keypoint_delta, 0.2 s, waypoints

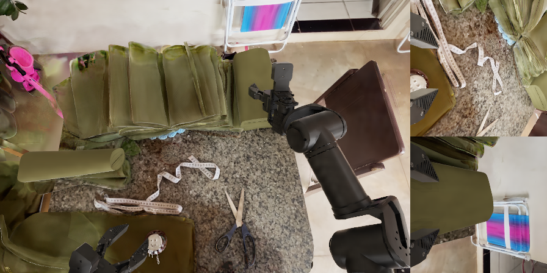R 212 743 486, -3 65 76, 100 -1 4, 73. L -190 735 0, 37 73 58, 85 -1 -53, 64. Camera 868, 0 93 37, 100 0 0

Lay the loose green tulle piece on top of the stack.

R499505510500499503509499498 L500500500504500498496500502
